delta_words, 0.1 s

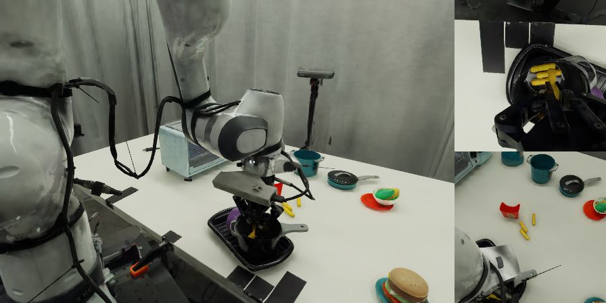R 71 418 522, -1 100 0, -81 -1 59, 10. Camera 496, 0 37 93, 100 0 0

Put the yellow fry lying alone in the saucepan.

R right 2 down 16 away 1 tipright 1 close 10
